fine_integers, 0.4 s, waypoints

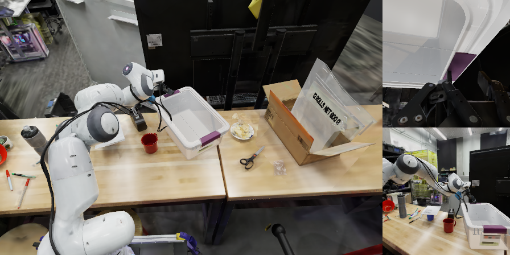R 830 -225 174, 42 -52 -74, 78 62 0, 48. Camera -181 -277 976, 66 -5 -75, -7 -100 1
83045,-22477,17442,10606,22086,-4110,4789

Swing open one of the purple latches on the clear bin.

83979,-22248,17264,10569,21941,-4158,4806
